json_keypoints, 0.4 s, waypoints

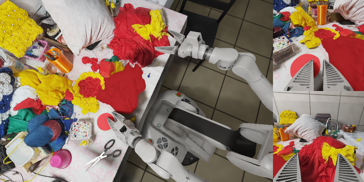R 426 -237 167, 95 -1 -32, -1 -100 0, 119. L 443 255 21, 81 -12 -58, -14 -99 1, 30. Base. Camera 266 264 866, 16 -24 -96, -83 -55 0
{"right": {"points": [311.9, -236.6, 205.3, 426.0, -167.7, 166.9, 425.3, -306.9, 167.1]}, "left": {"points": [346.4, 269.2, 90.9, 439.7, 230.3, 21.6, 446.7, 279.5, 21.2]}, "base": [0.0, 0.0, 0.000]}

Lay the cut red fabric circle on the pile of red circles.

{"right": {"points": [311.9, -236.7, 205.1, 426.1, -167.9, 166.9, 425.2, -307.0, 167.1]}, "left": {"points": [350.4, 268.5, 85.7, 443.8, 229.9, 16.3, 450.9, 279.7, 16.3]}, "base": [-0.2, 0.2, 0.000]}
